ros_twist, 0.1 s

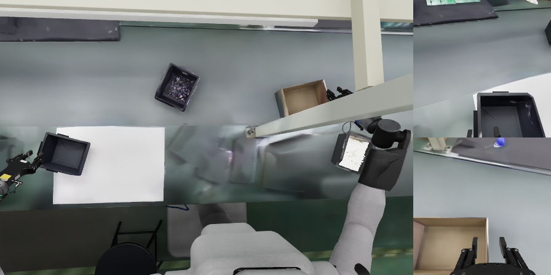R 534 -435 123, 68 15 -72, 22 -98 0, 35. L 307 647 109, 59 -26 -76, -27 -95 12, 35. Camera 304 150 1016, 6 -10 -99, -2 -100 10

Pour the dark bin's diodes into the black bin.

right_twist: {linear: {x: 0.000, y: 0.000, z: 0.000}, angular: {x: 0.00, y: 0.00, z: 0.00}}
right_gripper: {position: 0.036}
left_twist: {linear: {x: -0.035, y: 0.021, z: 0.068}, angular: {x: 0.06, y: 0.03, z: 0.04}}
left_gripper: {position: 0.036}
